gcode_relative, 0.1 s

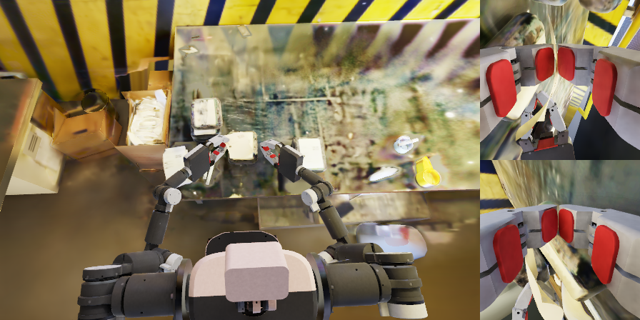R 622 -119 44, 71 52 -48, -56 1 -83, 12. L 626 64 113, 69 -65 -32, 38 -6 92, 10. Camera 72 30 1251, 36 -2 -93, -5 -100 0

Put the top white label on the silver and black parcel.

T1 G91 G1 X0.0 Y0.0 Z0.0 A0.0 B0.0 C0.0 S12.1
T2 G91 G1 X1.7 Y-1.8 Z-1.2 A-0.1 B0.0 C0.6 S9.5
